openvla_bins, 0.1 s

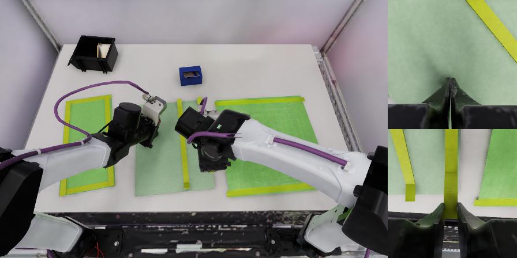R 48 110 639, -2 24 97, 99 -9 4, 16. L -131 12 762, 40 -24 88, 83 50 -24, 0. Camera 709, 1 -45 -89

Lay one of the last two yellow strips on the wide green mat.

127 111 122 142 126 129 1 128 128 128 128 128 128 0
